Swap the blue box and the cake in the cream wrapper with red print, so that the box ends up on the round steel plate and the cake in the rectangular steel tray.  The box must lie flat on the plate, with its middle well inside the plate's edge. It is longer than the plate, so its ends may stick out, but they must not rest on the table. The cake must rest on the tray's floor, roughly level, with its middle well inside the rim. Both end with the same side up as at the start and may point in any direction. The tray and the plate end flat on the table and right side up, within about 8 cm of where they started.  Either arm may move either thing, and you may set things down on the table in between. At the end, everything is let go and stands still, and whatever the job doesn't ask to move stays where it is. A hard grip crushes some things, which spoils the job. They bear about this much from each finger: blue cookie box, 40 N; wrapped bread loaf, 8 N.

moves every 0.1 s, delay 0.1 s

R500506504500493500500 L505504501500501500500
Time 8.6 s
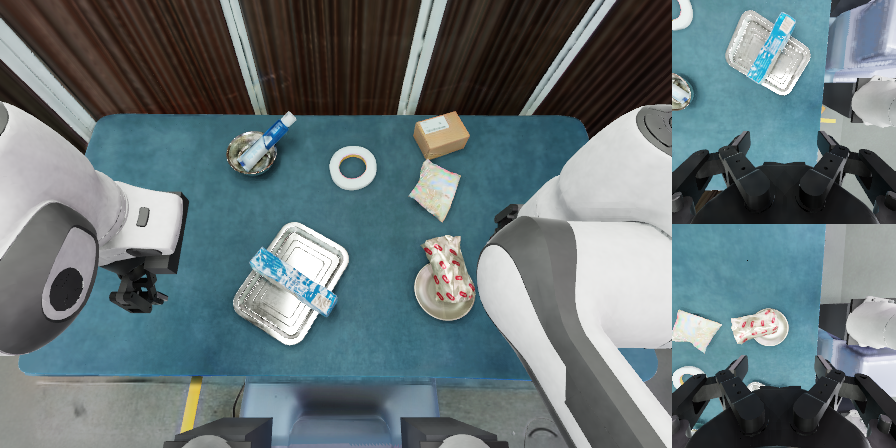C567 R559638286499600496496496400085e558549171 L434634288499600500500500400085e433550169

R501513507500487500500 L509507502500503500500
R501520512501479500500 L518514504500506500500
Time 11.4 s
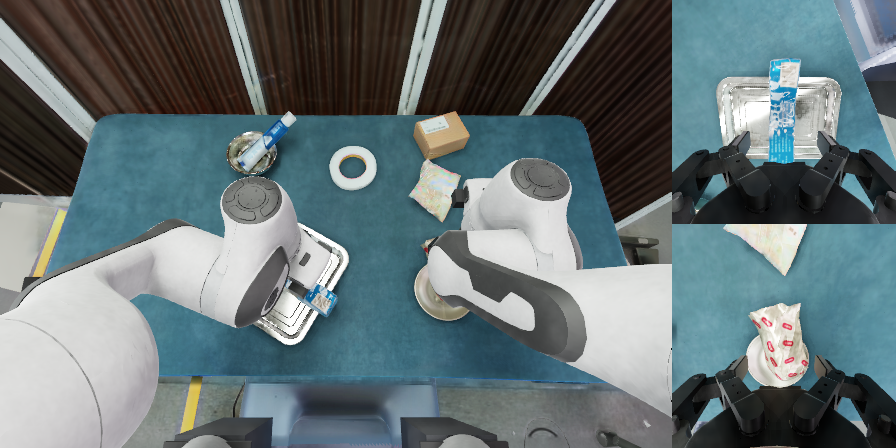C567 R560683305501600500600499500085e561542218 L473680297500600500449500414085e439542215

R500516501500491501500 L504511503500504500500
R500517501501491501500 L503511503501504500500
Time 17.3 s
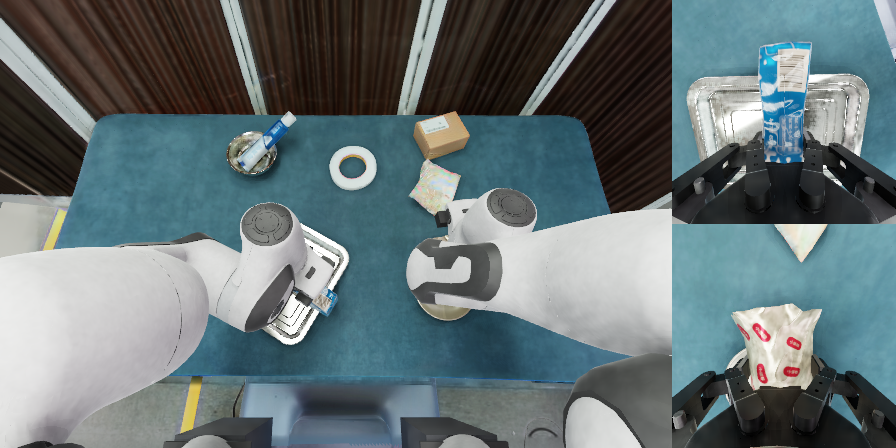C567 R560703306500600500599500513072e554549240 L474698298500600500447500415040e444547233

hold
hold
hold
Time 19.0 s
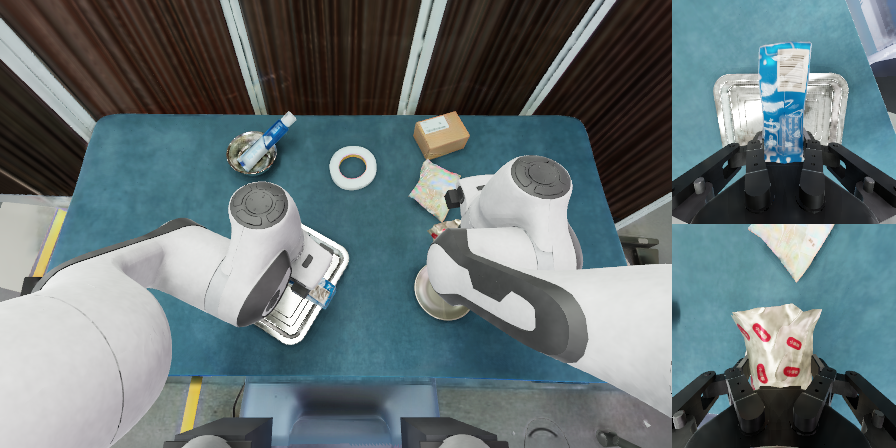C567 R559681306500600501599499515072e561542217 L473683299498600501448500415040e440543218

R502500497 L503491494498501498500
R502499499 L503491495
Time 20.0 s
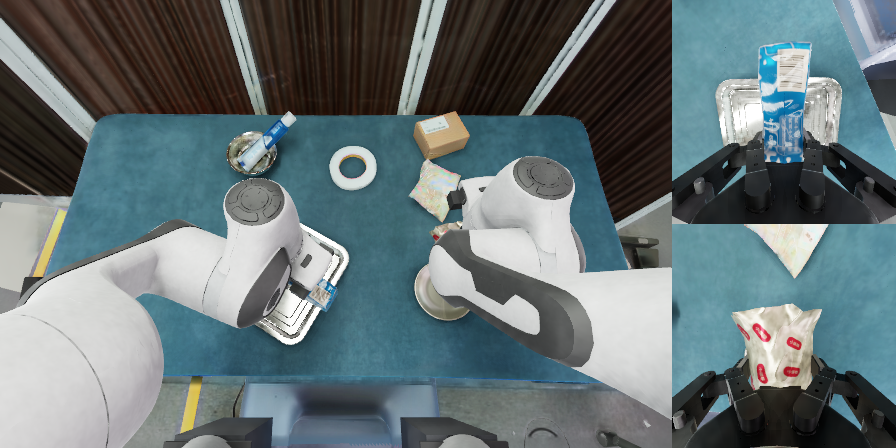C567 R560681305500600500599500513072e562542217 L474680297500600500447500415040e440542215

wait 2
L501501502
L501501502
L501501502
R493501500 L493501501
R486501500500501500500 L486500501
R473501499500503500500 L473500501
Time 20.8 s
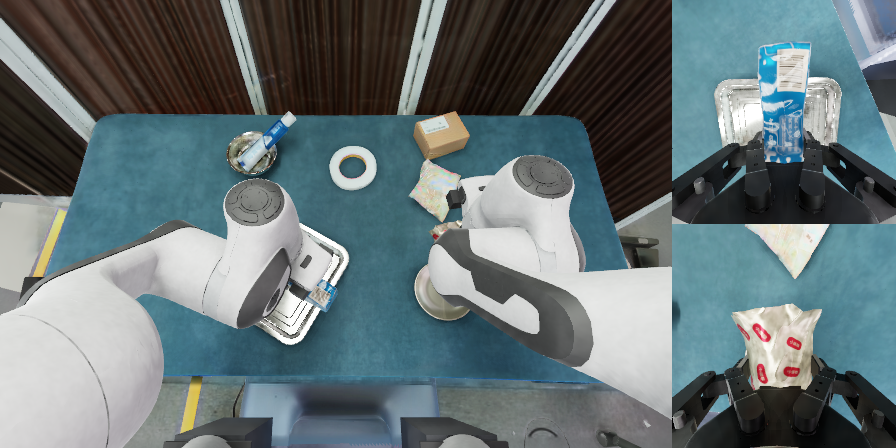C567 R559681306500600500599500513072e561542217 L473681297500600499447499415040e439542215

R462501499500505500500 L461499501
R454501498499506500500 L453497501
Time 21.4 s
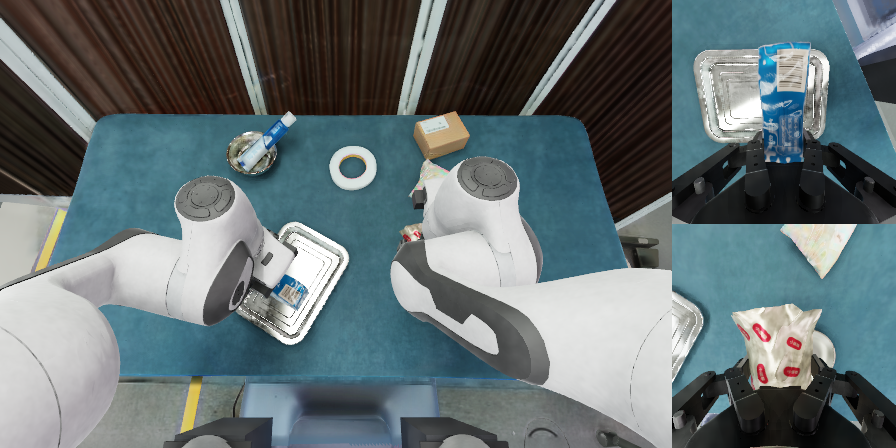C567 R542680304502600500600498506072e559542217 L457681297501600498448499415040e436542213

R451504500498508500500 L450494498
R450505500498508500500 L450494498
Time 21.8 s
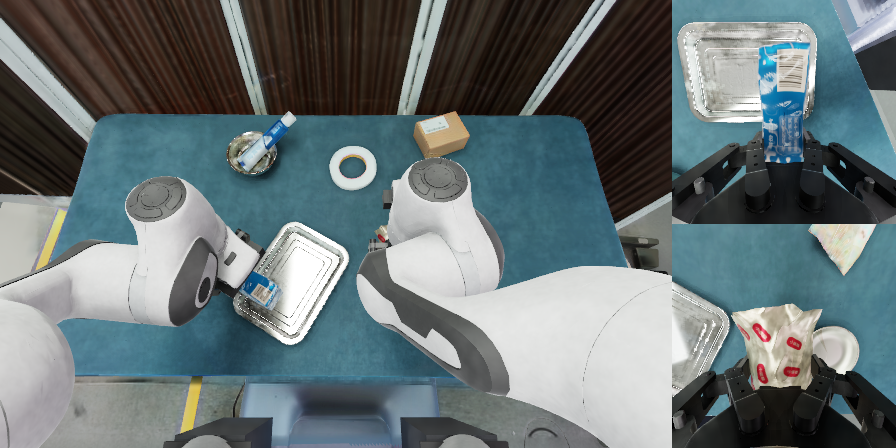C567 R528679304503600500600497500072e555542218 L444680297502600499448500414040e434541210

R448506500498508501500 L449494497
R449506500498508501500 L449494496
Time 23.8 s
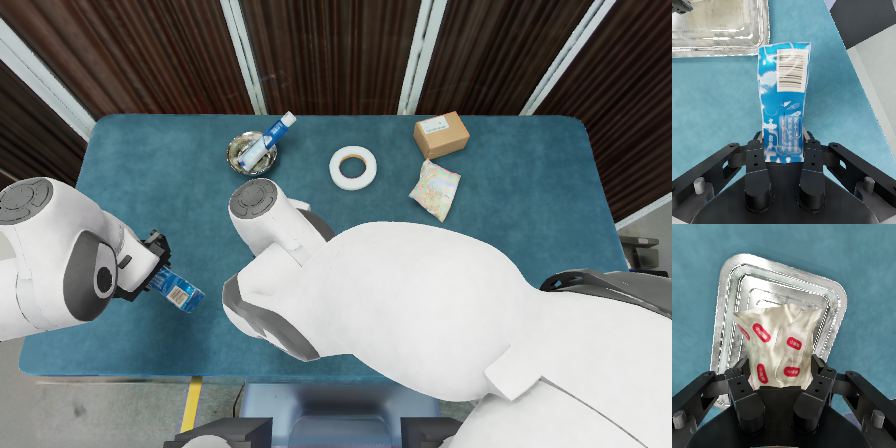C567 R475696301507600494595492471072e531555240 L408678296500600500446500416040e428541208

R492518504
R493516504
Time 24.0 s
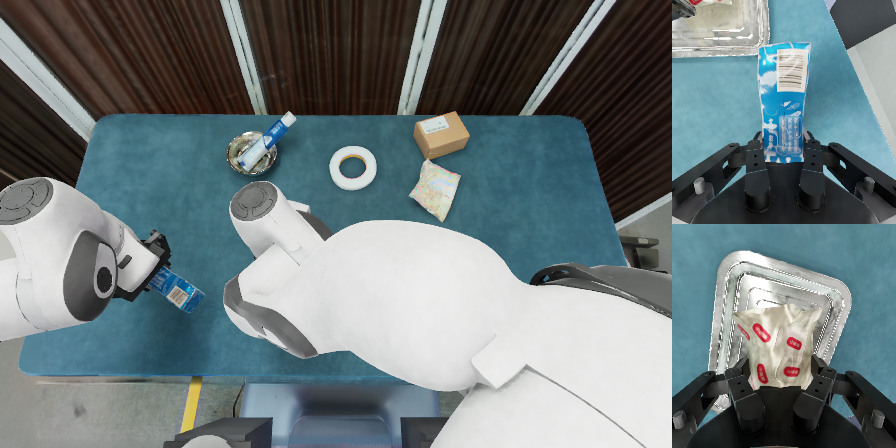C567 R475698301507600494595492471072e530556242 L408678296500600500446500416040e428541208

R493515504
R493515504
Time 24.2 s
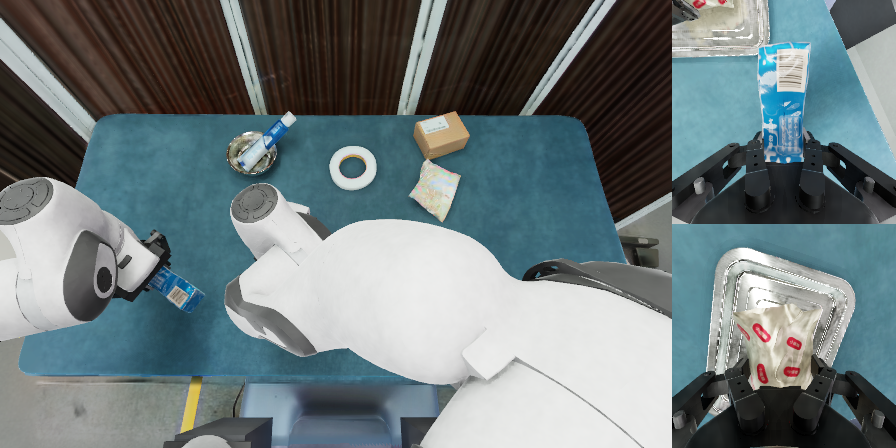C567 R474699301507600494595492471072e529556242 L408678296500600500446500416040e428541208

R493513504
R494513504
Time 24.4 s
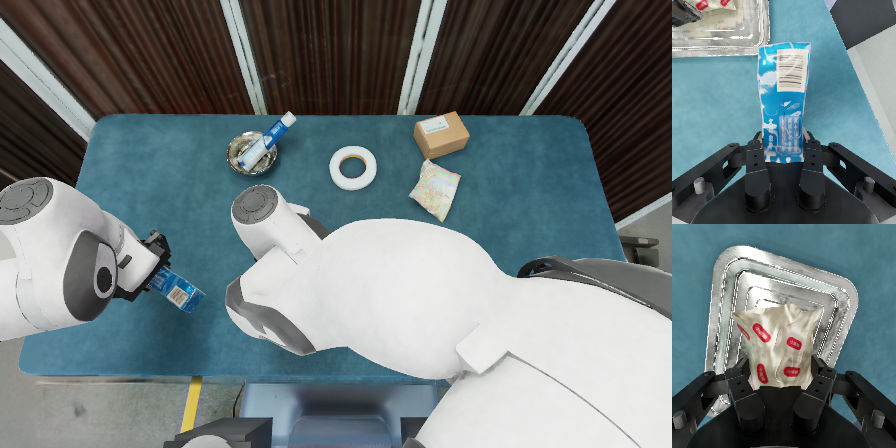C567 R474700301507600494595492471072e529557243 L408678296500600500447500415040e428541208

R494513504
R494511504
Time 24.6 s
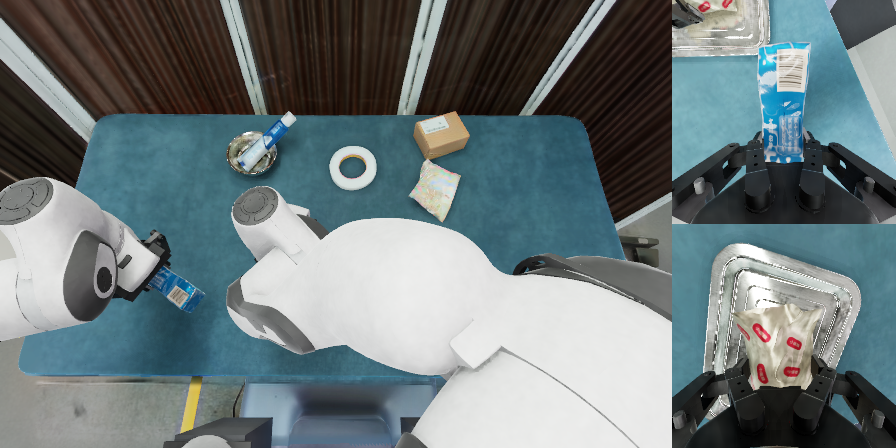C567 R474701301507600494595492471072e528558244 L408678296500600500447500415040e428541208

R494509504
R494507504
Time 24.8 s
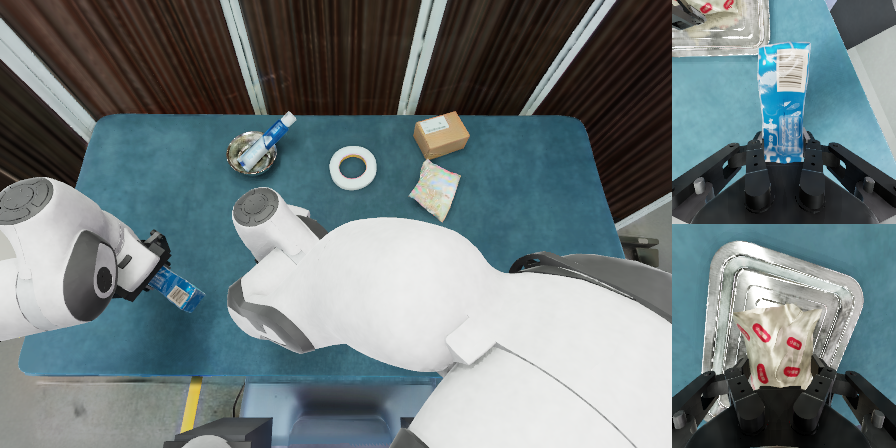C567 R474702301507600494595492471072e528558244 L408678296500600500447500415040e428541208

R494506504
R496505503
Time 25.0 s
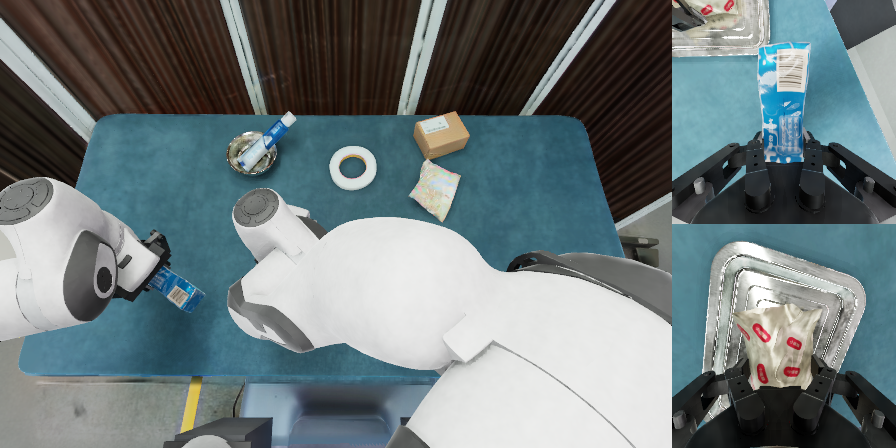C567 R474703301506600495596493471072e528558245 L408678296500600500447500415040e428541208

R497504501
R498502500
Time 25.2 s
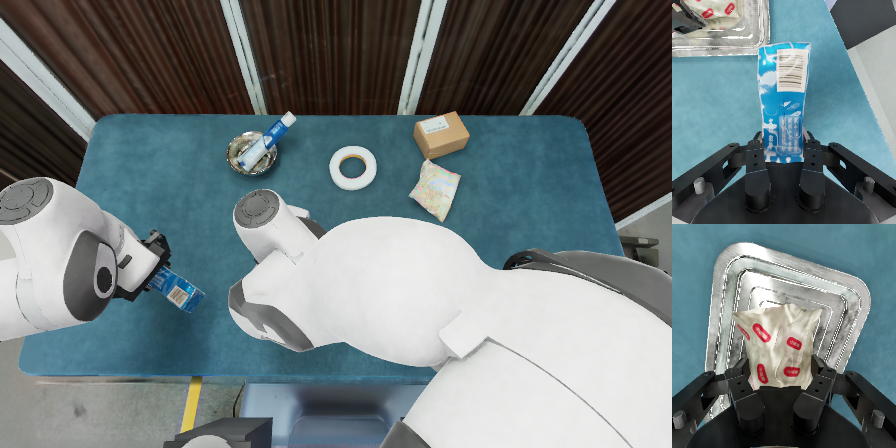C567 R473703302505600495596494471072e527559245 L408678296500600500447500415040e428541208

hold
hold
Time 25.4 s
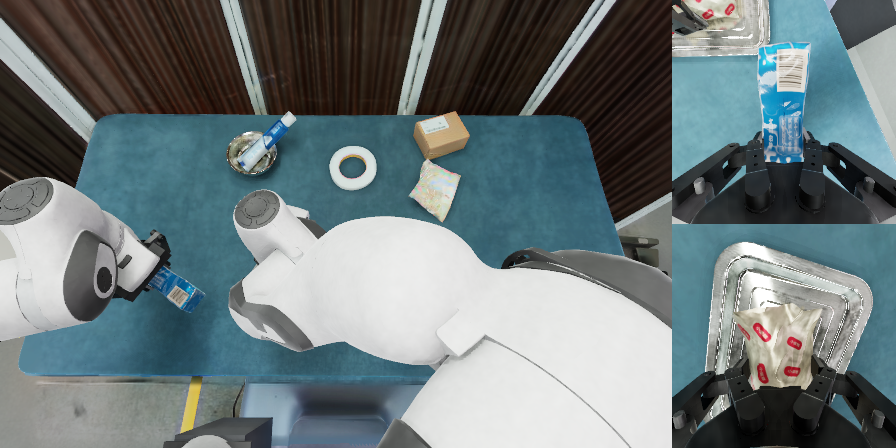C567 R473704302505600496596494471072e527559245 L408678296500600500447500415040e428541208

R500501499499501500513
R500501499499501500513
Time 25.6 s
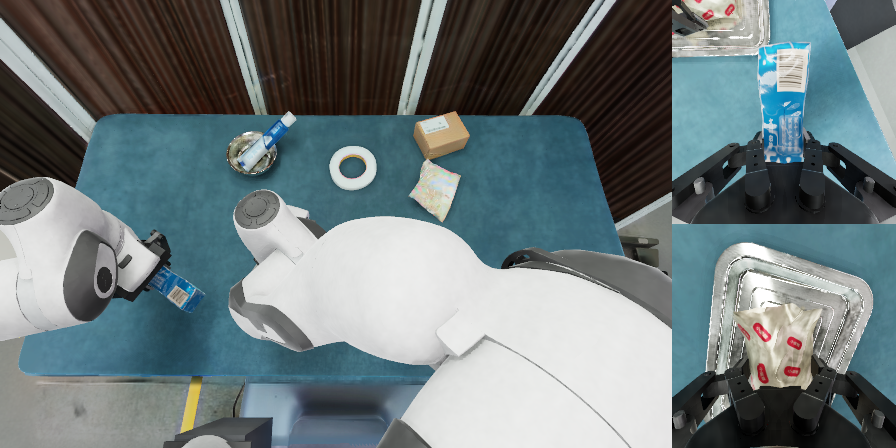C567 R473704302505600496596494471073e527559245 L408678296500600500447500415040e428541208

R500501499499500500510
hold
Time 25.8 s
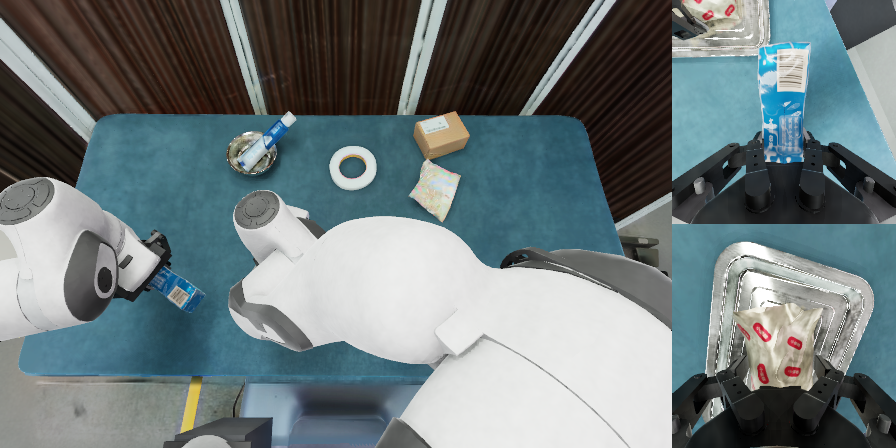C567 R473704302505600495596494471084e527559245 L408678296500600499447500415040e428541208

hold
hold
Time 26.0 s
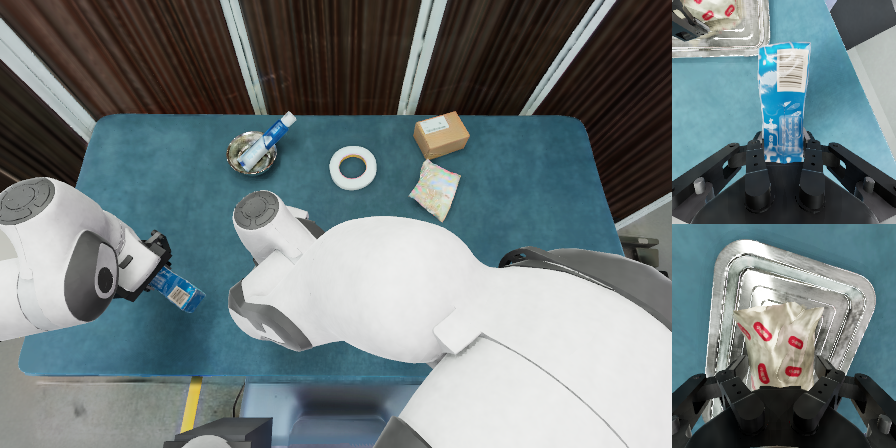C567 R473704302505600495596494471085e527559245 L408678296500600499447500415040e428541208

hold
hold
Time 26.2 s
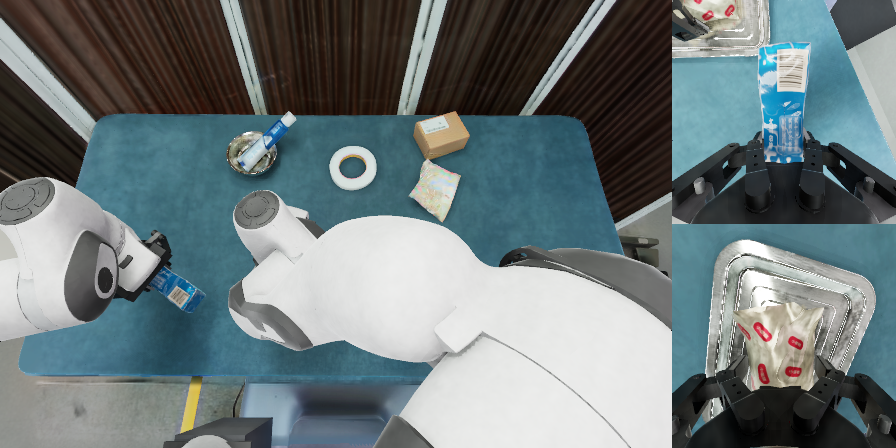C567 R473704302505600495595494471085e527559246 L408678296500600499447500415040e428541208

hold
hold
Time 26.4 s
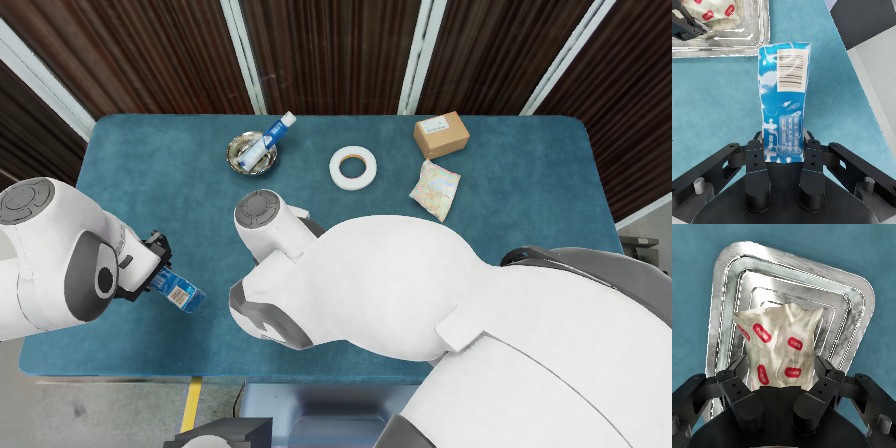C567 R473704302505600495595494471085e527559246 L408678296500600499447500415040e428541208

hold
R500491499
R501484499
R501469499
R502455499
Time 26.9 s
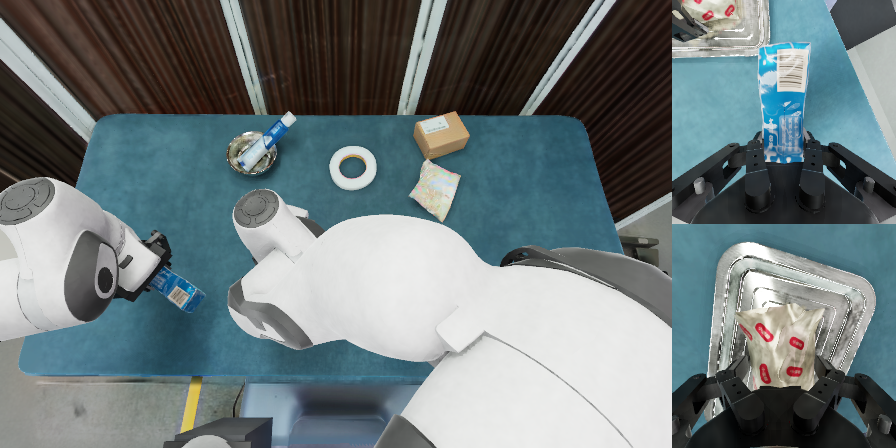C567 R472703302505600495595494471085e527559245 L408678296500600499447500415040e428541208

R503455498
R506450496 L505500500
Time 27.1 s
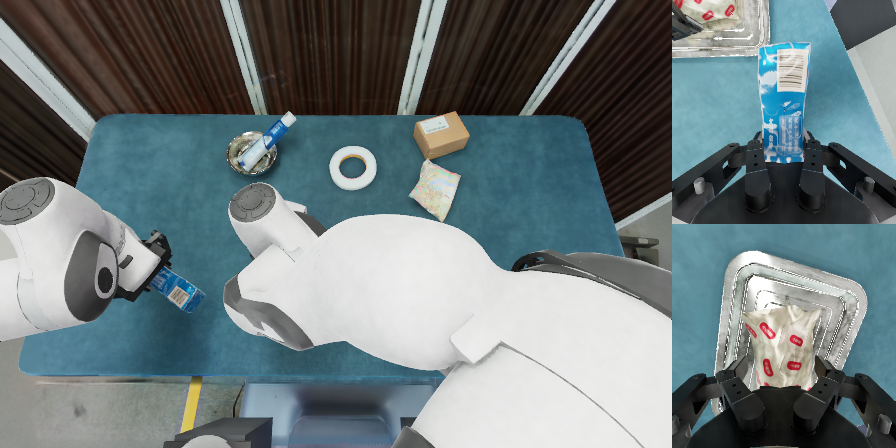C567 R472699303505600495595494471085e529557244 L408678296500600499447500415040e428541208

R509449494 L510500500
R511455493 L513500500
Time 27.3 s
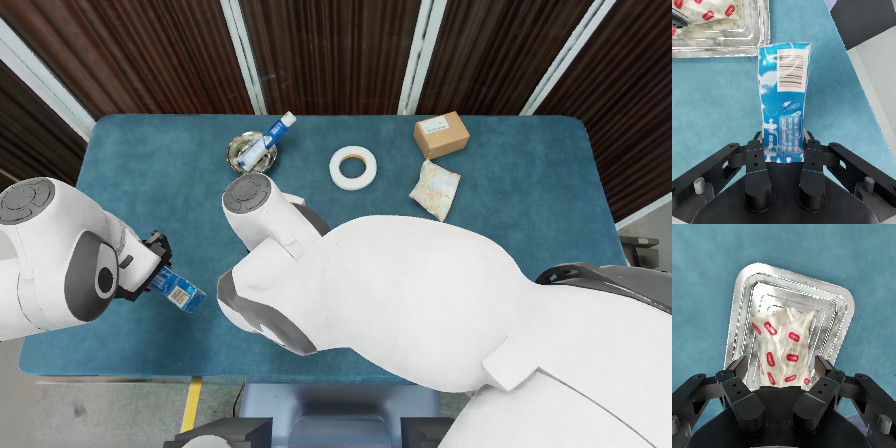C567 R472692304505600496595494471085e531555241 L408678296500600499447499415040e429541208

R518456492499500501500 L524500500
R525457491 L533500500
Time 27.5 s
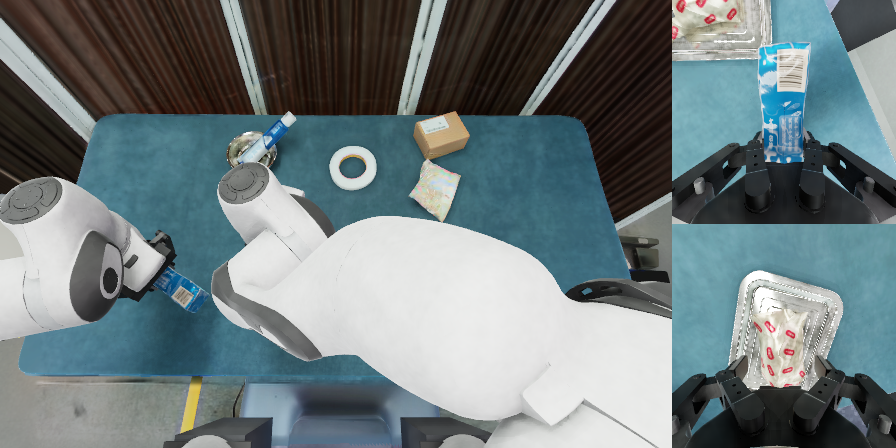C567 R473686304506600496595494471085e534552237 L410678296500600499447499415040e429541208

R535461489 L542499499
R542464488499500502500 L547498499
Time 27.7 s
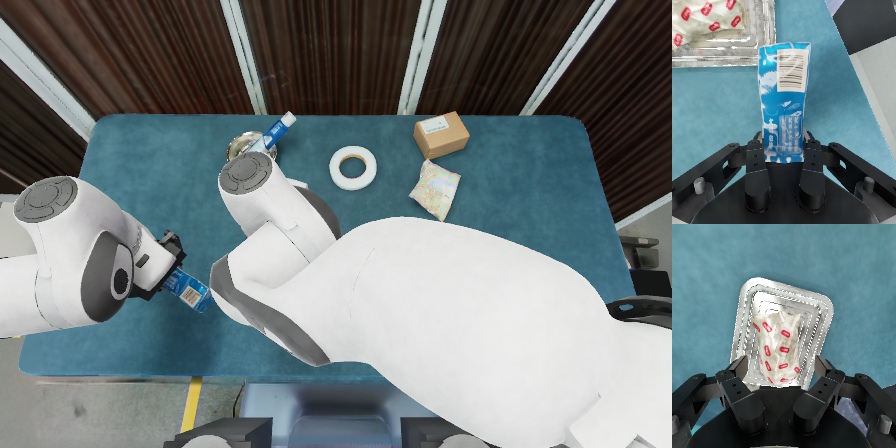C567 R475680305505600496595494471085e536550234 L415679296499600498447498416040e430541208

R548470487 L549497498
R551476487 L549495498502499498500
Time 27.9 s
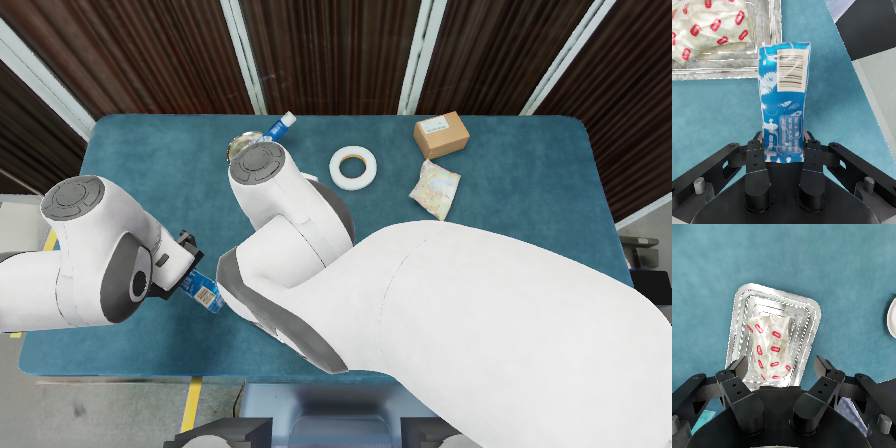C567 R480676305505600496595494470085e540548231 L422679296498600498446497416040e431541208

R554482486 L549495498502499498500
R554486486500499501500 L549495498502498498500
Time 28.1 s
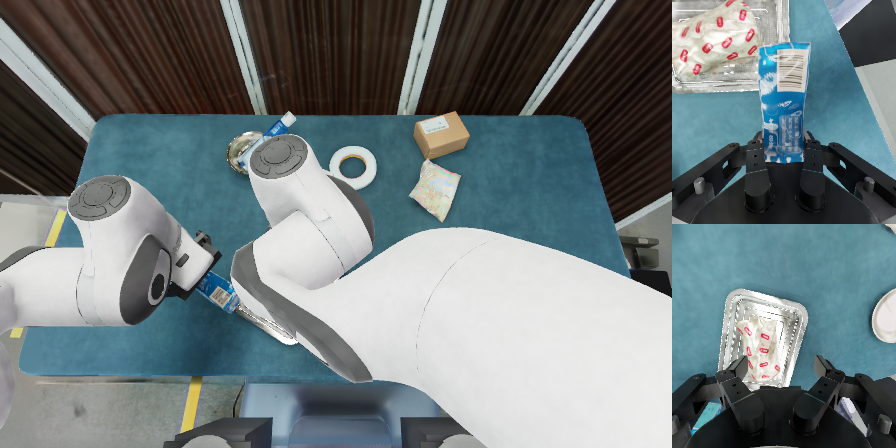C567 R487673305505600496595494470085e544546227 L429679296498600498446497416040e432541208

R554490486 L549495498502498498500
R553491486 L549495498502498497500
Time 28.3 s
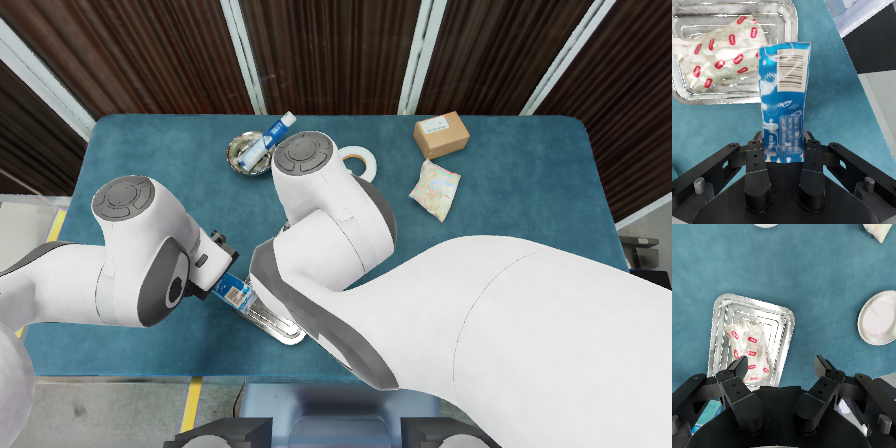C567 R494671305505600496595494470085e547544224 L436679296498600498446497416040e433541208

R553492487 L549496498502499497500
R553492488501500503500 L549496499502499497500
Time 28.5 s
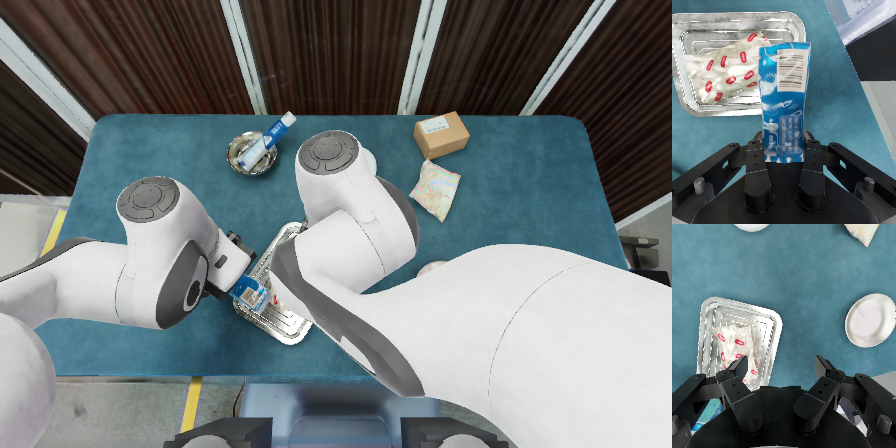C567 R502670304505600496595494471085e549543221 L443679296498600498446497416040e434541208

R553493489 L549496500502499498500
R552493489501499503500 L549496502502498498500
